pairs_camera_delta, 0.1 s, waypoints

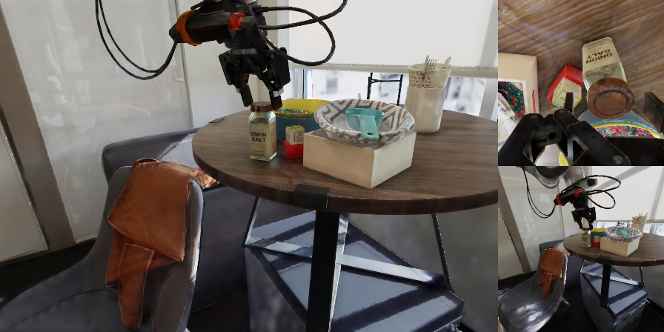R 25 -116 563, 25 81 53, -70 -22 68, 72. Camera 209, -5 -93 -37

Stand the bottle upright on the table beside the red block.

position x=-7 y=-40 z=-20 rotation rx=-0.1 ry=-0.7 rz=+0.5 grip=+1
